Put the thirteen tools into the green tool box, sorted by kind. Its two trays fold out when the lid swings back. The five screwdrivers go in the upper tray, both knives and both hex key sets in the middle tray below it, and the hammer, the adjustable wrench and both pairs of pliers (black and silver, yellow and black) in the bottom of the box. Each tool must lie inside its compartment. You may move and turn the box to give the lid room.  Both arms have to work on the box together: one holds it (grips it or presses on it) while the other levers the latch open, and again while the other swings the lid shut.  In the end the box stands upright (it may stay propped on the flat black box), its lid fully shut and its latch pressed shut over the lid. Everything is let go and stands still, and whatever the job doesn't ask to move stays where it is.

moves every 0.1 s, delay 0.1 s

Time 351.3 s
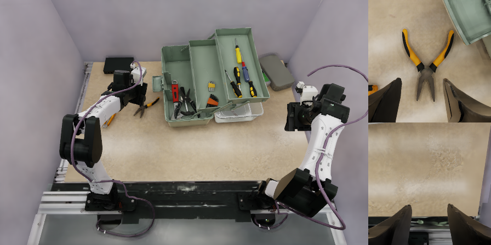C561 R605693349499588548600500502046 L447722402523570568594502466056

L501517490495503499500
L500506495498502499500
hold
L500497500
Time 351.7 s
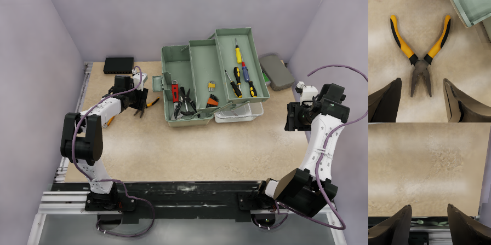C561 R605693349499588548600500502046 L447726400526573564593500463056

L500498500
L500498500
L500498500
L500498500
L500498500
L500498500
L500498500
L500498500
L498512502500501500500
L495526503500502501500
L495534504
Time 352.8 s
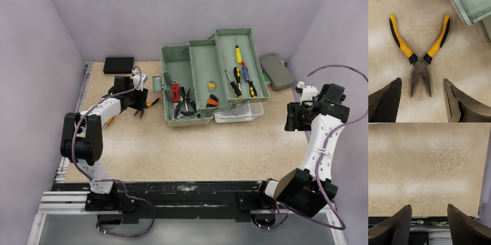C561 R605693349499588548600500502046 L447727400526572564593500463056

L496539504
L499537504
L501530505
L501523507503502499500
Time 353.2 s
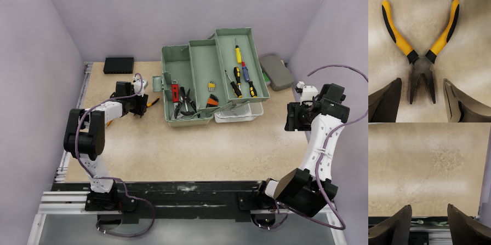C561 R605693349499588548600500502046 L446738399525574562593500462056

L501519506502502499500
L501513505
L500508505
L500506503
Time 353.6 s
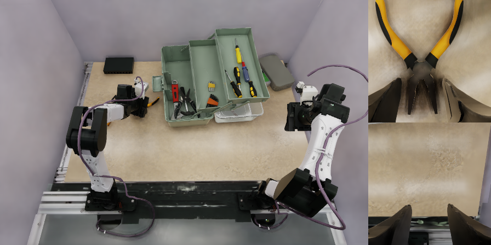C561 R605693349499588548600500502046 L446742400526573564592500462056

L500506502
L500507501499501499460
L500507501499501499460
L500507500499500500460
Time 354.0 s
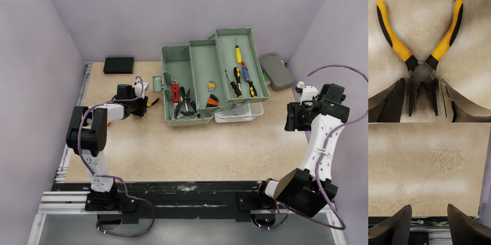C561 R605693349499588548600500502046 L446742401527572564592500461023

L500505500499500500478
L500505499499500501478
L500505499499500501478
L499485498
